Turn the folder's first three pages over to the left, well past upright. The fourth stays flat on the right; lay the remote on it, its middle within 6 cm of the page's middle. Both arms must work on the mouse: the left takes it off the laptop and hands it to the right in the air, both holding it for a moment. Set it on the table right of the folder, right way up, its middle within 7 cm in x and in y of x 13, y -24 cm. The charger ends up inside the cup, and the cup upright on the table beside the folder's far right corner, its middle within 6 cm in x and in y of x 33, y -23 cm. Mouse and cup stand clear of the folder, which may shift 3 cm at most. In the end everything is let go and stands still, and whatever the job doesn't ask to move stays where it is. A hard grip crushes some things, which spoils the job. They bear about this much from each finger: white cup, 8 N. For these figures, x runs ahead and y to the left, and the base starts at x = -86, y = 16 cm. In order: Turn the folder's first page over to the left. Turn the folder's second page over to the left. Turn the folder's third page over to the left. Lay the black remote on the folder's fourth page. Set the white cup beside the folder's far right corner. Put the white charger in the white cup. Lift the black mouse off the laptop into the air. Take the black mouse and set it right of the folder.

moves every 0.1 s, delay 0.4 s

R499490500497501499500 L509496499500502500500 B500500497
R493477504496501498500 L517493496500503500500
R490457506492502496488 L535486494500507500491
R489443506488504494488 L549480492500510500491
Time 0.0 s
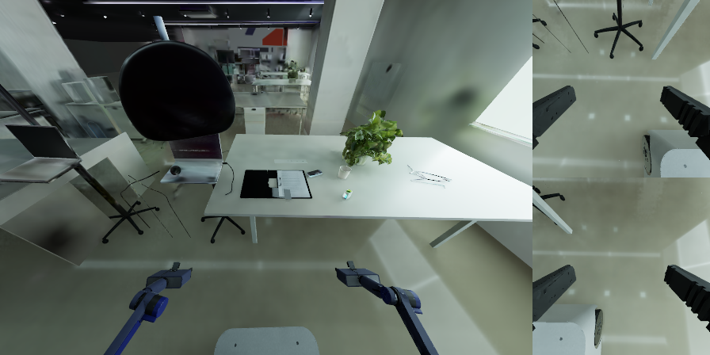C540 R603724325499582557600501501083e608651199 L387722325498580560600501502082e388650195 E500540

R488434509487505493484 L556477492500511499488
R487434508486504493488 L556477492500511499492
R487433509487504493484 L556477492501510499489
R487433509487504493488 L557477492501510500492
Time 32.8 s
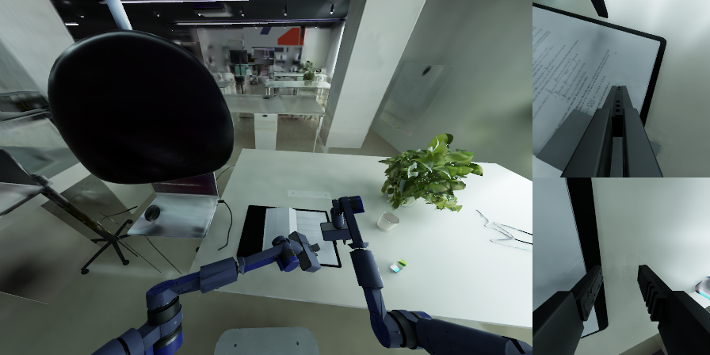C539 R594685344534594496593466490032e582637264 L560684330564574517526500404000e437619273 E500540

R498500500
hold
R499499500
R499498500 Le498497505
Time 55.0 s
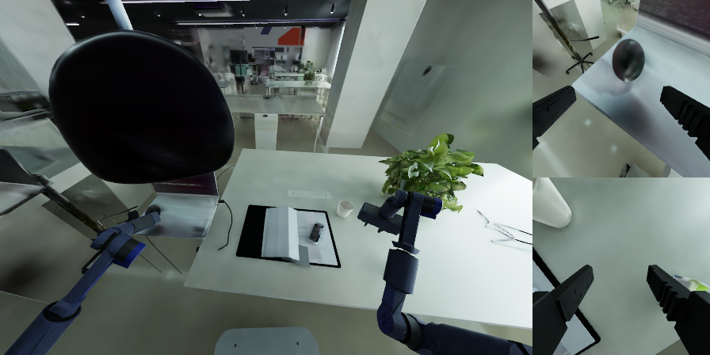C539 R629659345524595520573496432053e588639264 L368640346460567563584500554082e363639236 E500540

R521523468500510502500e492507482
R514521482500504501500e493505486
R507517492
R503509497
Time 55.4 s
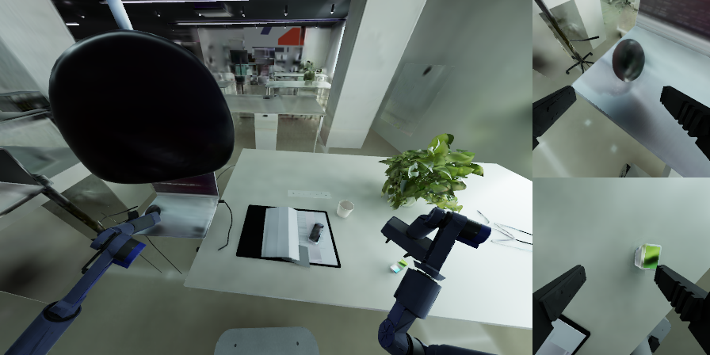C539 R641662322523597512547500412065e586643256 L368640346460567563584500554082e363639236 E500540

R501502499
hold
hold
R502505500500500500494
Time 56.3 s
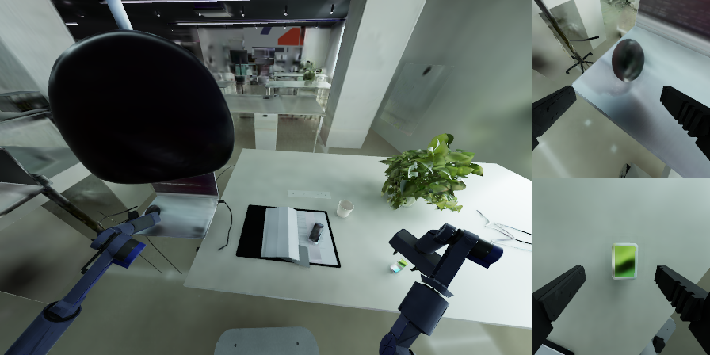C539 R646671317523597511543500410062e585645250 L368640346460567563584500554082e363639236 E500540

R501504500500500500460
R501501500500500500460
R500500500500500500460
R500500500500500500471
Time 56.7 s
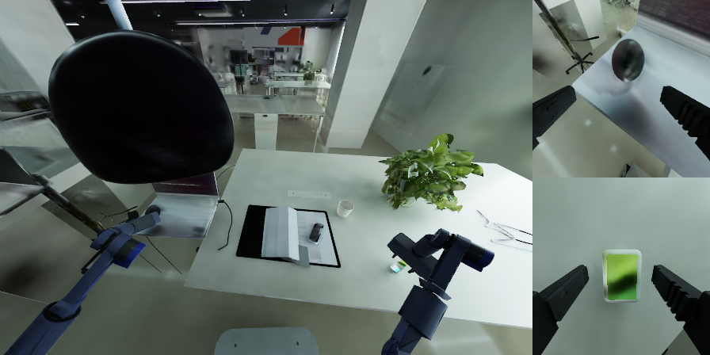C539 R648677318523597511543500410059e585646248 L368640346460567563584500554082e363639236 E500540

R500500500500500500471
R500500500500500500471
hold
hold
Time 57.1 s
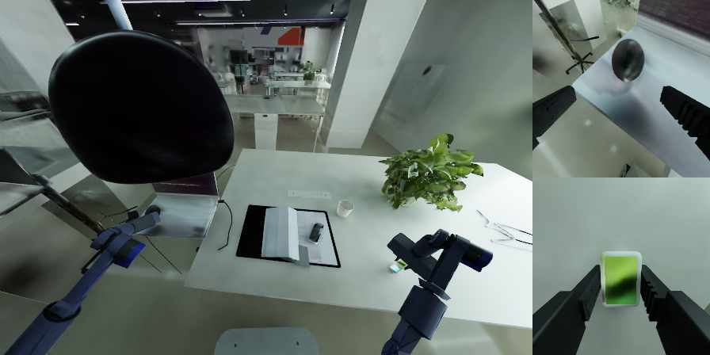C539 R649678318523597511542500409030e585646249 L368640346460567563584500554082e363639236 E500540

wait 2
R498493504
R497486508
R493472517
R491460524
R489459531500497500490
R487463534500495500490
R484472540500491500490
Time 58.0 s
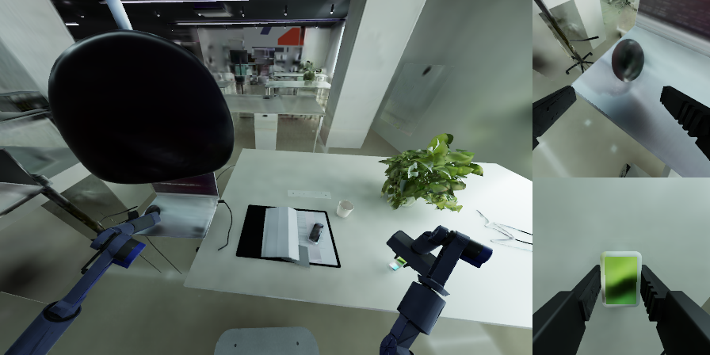C539 R647672321522597510542500409030e585644254 L368640346460567563584500554082e363639236 E500540

R482479546501487499490
R480488551501483499490
R478494555500480500490
R477496556500479500490
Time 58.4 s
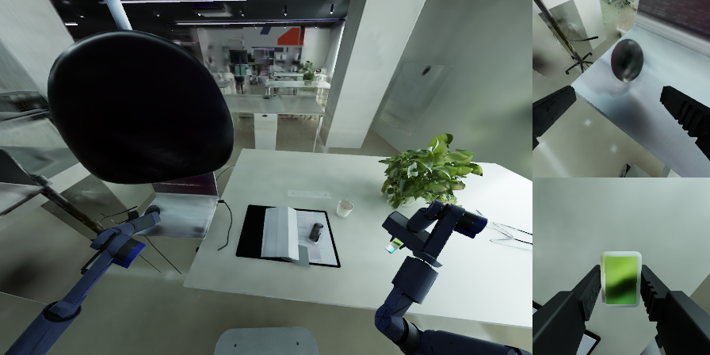C539 R640657336521597512549500413030e587637267 L368640346460567563584500554082e363639236 E500540

R478496556501479500490
R478496556500478500490
R477496557500478500490
R478496554501480500490
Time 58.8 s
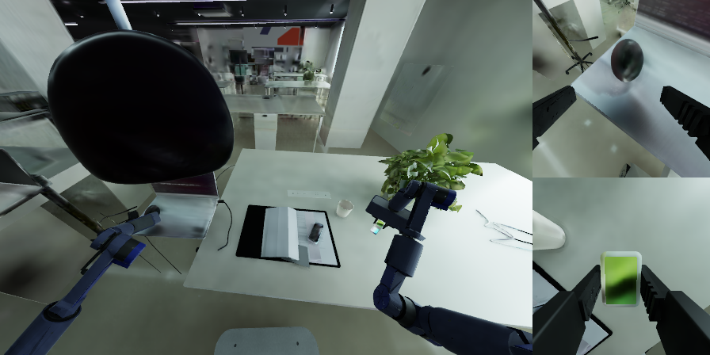C539 R631654358517597518571500430030e589630278 L368640346460567563584500554082e363639236 E500540

R480495550501482500490
R486496536500487500490
R491497523500492500490
R497499510500496500490
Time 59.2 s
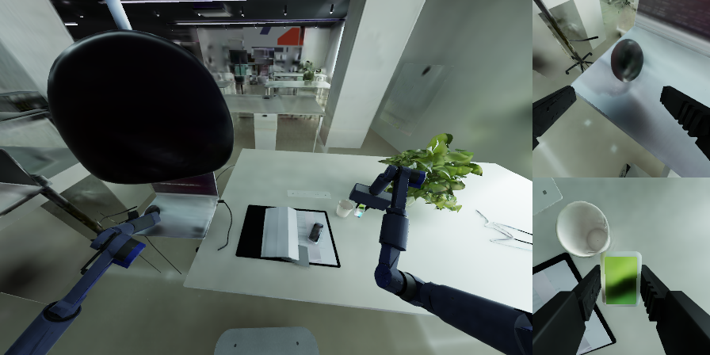C539 R620654381510597522590501456030e592621288 L368640346460567563584500554082e363639236 E500540

R500500502
hold
hold
hold
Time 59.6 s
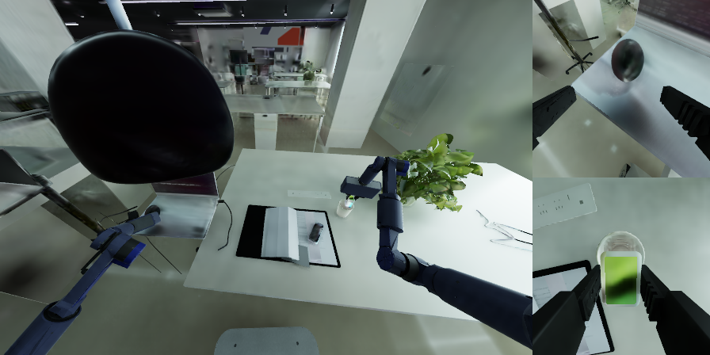C539 R616653392507597524595501469030e594613295 L368640346460567563584500554082e363639236 E500540

R502503504 L498502506500502500500
R504506509 L497503512500504500500
R504519508 L494506521500506500500
R503530505 L492508528500508500500
R501537501 L491512524500505500500
R500537500 L491516519
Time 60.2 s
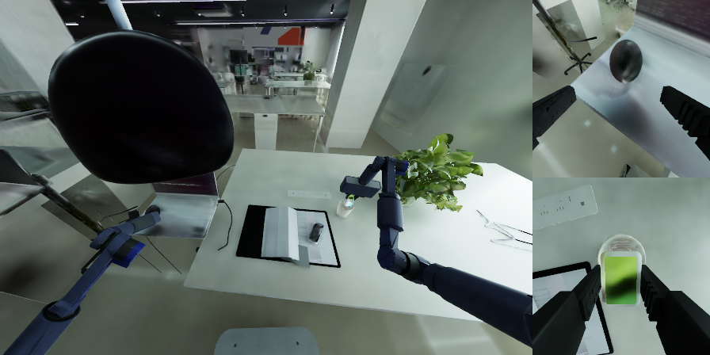C539 R617654393507597524595501470030e594613295 L367641348462567564586500551082e362638236 E500540

R500531499 L491518517
R500525499 L491517517
R500516500 L494512513
R500510500 L497507508
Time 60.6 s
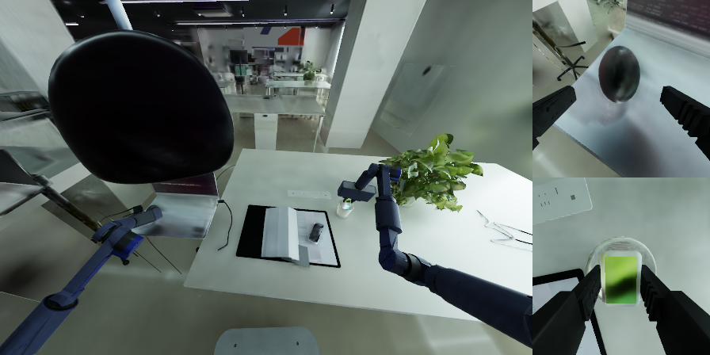C539 R617667395507597524595501470030e595614294 L363646358467567567589500545082e359636237 E500540

R500505500 L499504504500500500460
L500501501500500500460
L500500500500500500460
L500500500500500500460
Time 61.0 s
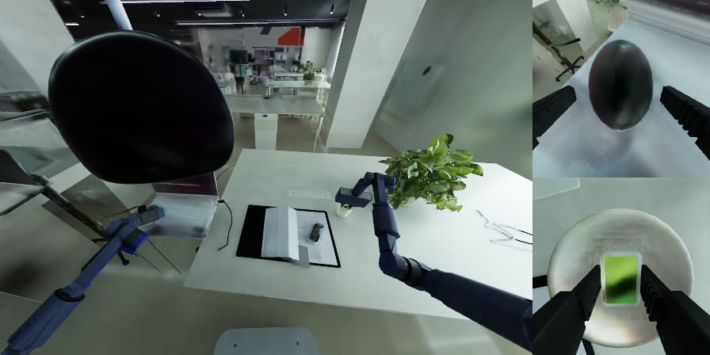C539 R617675395507597524595501470030e595616293 L360651364467567567589500545082e359636238 E500540

L500500500500500500460
L500500500500500500460
hold
hold
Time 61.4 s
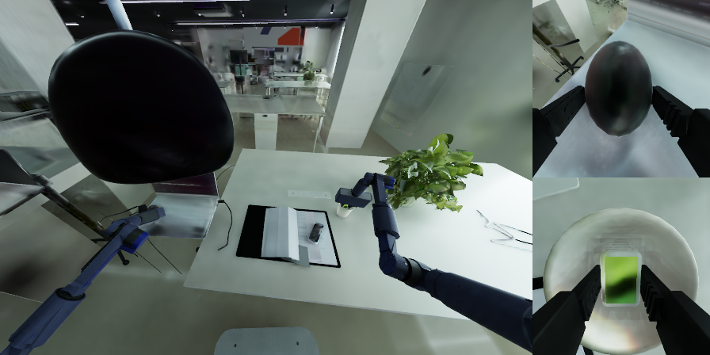C539 R617675395507597524595501470030e595616293 L360652364467567566589500545061e359636239 E500540

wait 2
R500500500500500500514 L503492499
R500500500500500500507 L507484497
R500494500 L517474494500503500490
R500489500 L526468490500506500490
R500476500 L541479487500516500490
R500465499 L554492484500525500490
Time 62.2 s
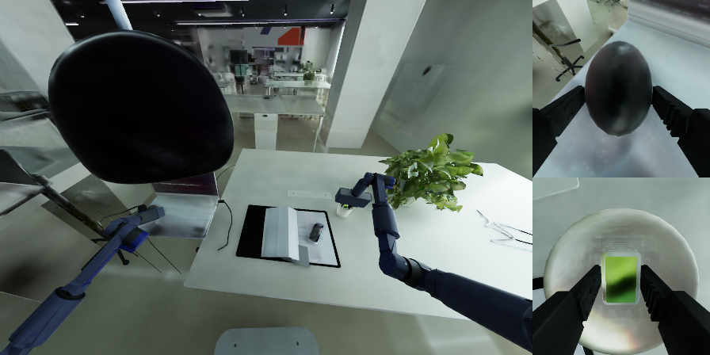C539 R617675395507597524595501470041e595616293 L361649363466567566589500545061e359636240 E500540

R492464493502495500500 L558499481500528499490
R484467486503490501500 L558500480500528499490
R470476473505482504506 L559501480500529500490e494500488
R460483464507475505506 L560501480500529500490e495499493
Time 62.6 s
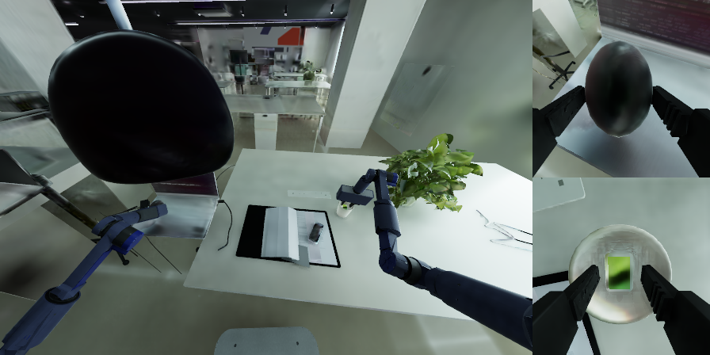C539 R618666395507597524595501469038e595616292 L379640359483567572597500523061e358635239 E500540

R457487459507473505509 L560501480500527499490
R457486459507473505506 L560501481500526500490
R457486460508474506508 L561501482500526500490
R457486460508473506506 L562500482500525500490
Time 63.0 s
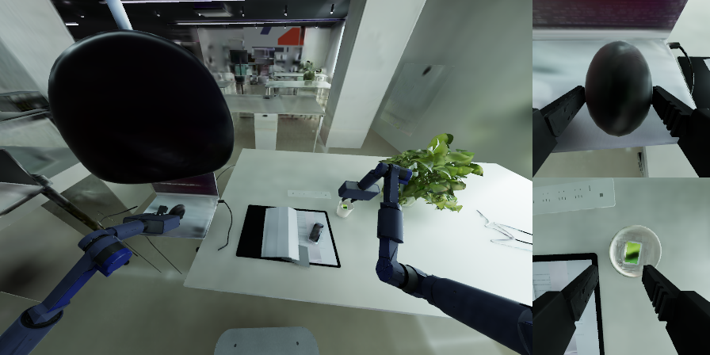C539 R607654385495595532600506495043e592623286 L405639351515567573598500480061e355635234 E500540

R457486459507473505508 L562500482500523500490
R458486460507474505506 L563501483500523499490
R458485460508473505508 L564502483500522499490
R458485459508473505506 L564501484500521500490
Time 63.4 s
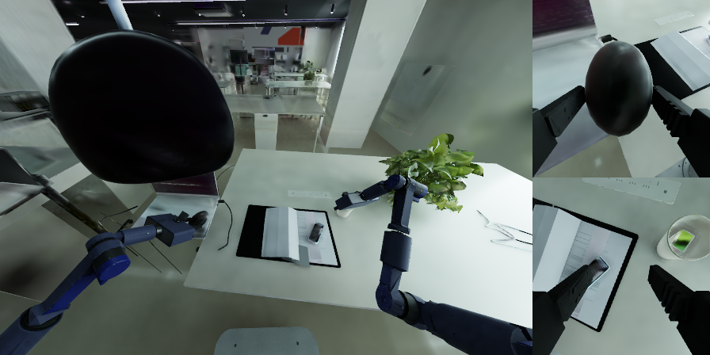C539 R588647368473589536592512537054e590633274 L431640343541567561583500444061e355633238 E500540

R457485459507473505508 L565501484500521500490e531502529
R457485459507473505506 L565501484500521500490e534501529
R458484460507473505508 L567501482500520499490
R458485460507473505506e507505491 L565501483500520499490
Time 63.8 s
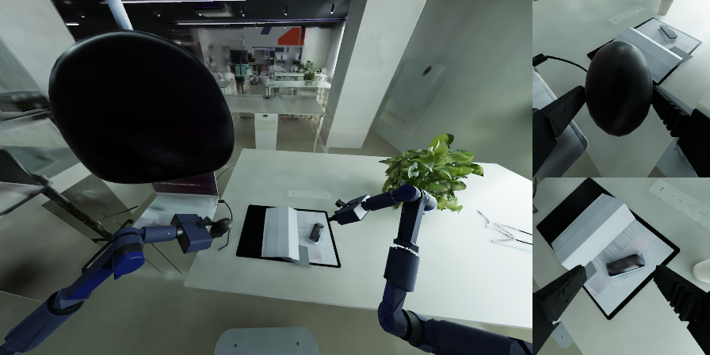C539 R571640350453582531569512571065e589638266 L457641337559567545560500420061e361632248 E500540

R459485461507474505507e511505493 L565502483500521500490
R462486462507475504505 L565501483500520500490
R473490472505482503500 L563500483500520500490
R483494483503489502500e515501499 L561500484500519500490
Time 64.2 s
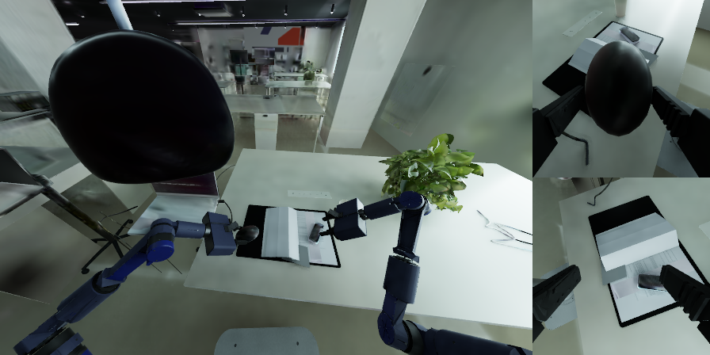C539 R552633333436575517534508594076e588640261 L485643330570567524533500406061e374631261 E500540

R492497492502494501500e523502501 L544499489500513499490e537492516
R499500498 L528499492500509499490e526495508
L513500496499504500490
Re507500500 L503500500
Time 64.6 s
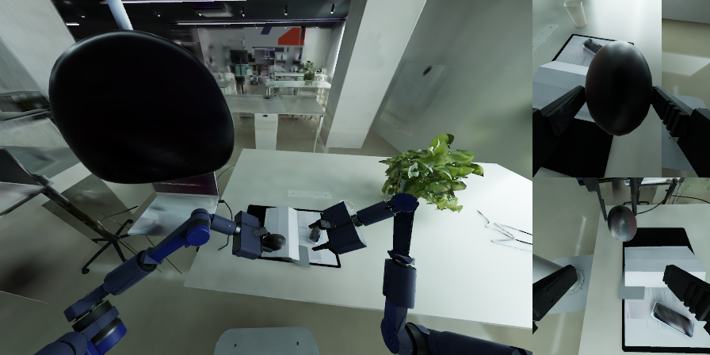C539 R541629321430571504507502600080e591641260 L511644324574568503504500400061e389628272 E500540

Re506501500
hold
hold
hold
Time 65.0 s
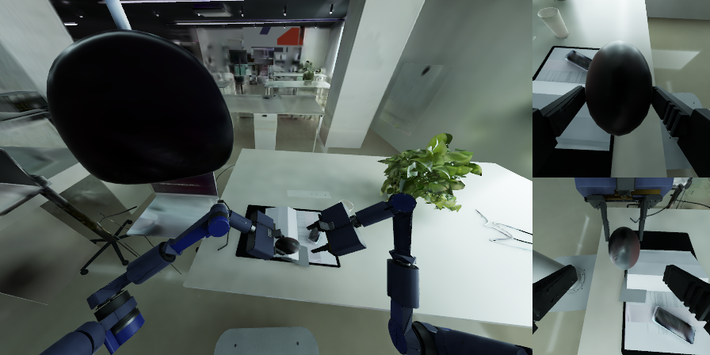C539 R540629320429571503505501600080e595641260 L518644322574568497497499400061e398625276 E500540

hold
R496505501
R493509502
R487515503e509504492
R481520504500501500500e508505489
R481522503
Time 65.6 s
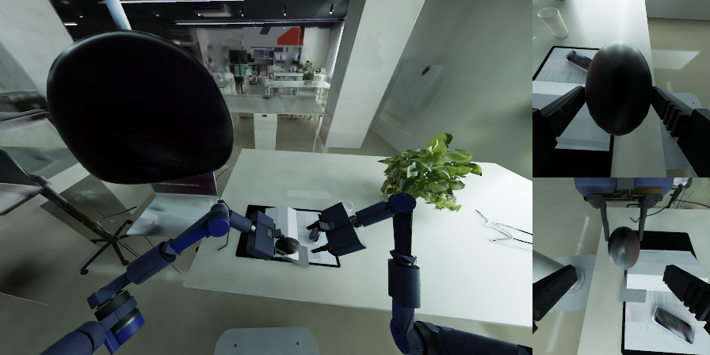C539 R540629320429571503505500600080e597642259 L518644322574568497497499400061e398625276 E500540

R481521502
R481519502
R483517501
R488512500
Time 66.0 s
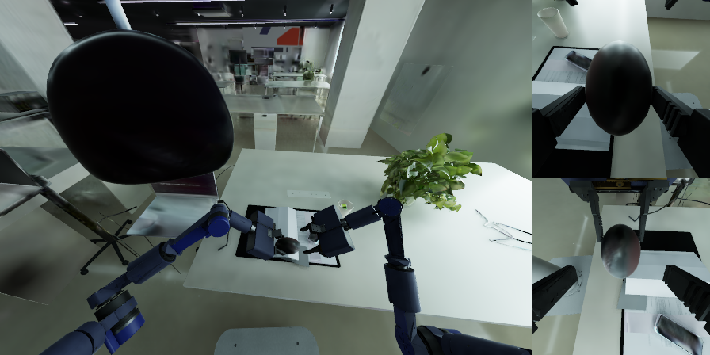C539 R533637322430571504506500600080e598643256 L518644322574568497497499400061e398625276 E500540

R492508500
R496503500500500500460
R499501500500500500460
R500500500500500500460
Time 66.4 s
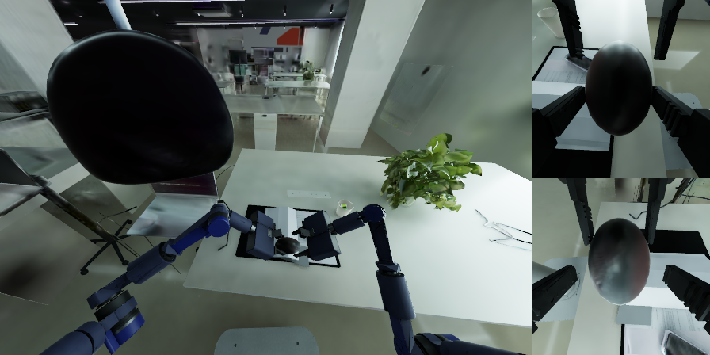C539 R527644322430571504506500600080e595644253 L518644322574568497497499400061e398625276 E500540

R500500500500500500460
R500500500500500500460
R500500500500500500460
hold
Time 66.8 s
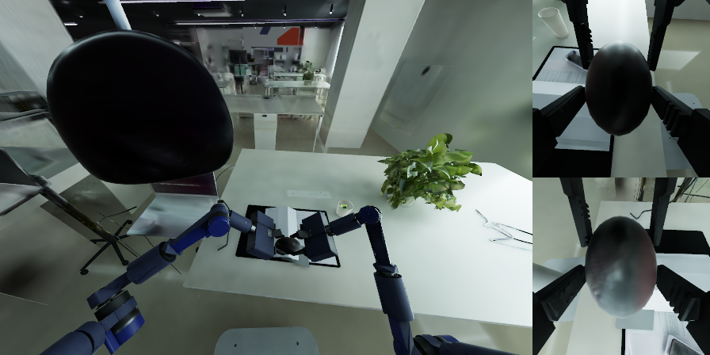C539 R526644322430571504506500600062e595644252 L518645322574567497497499400061e398625276 E500540

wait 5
L500500500500500500522
L500500500500500500522
L497497500500500500517
L494494500
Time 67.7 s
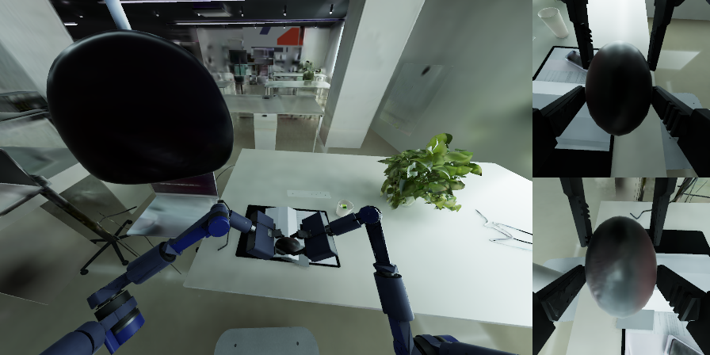C539 R526644322430571504506500600062e595644252 L518645322574567497497499400061e398625276 E500540

R506501500 L486487501
R513501499 L479481502
R528504500500502500490 L470478501500499500500
R539506501499504500490 L465476499500497500500
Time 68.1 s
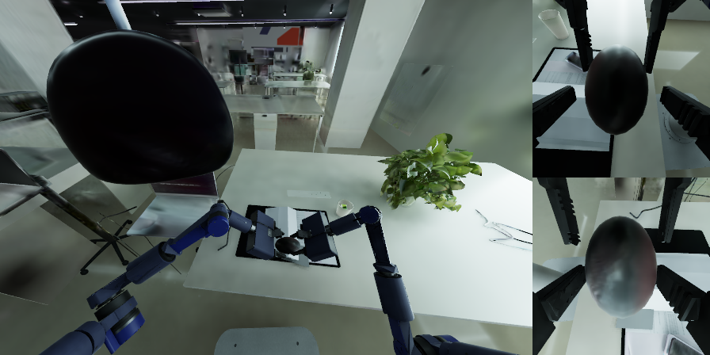C539 R526645322430571504506500600062e596645252 L518642322574567497496499400082e396625277 E500540

R550512506499510500490 L457481494501492500500
R557516510500514500490 L451485489501488500500
R560518511500516500490 L450490486500487501500
R560518512500517500490 L452491486500487501500
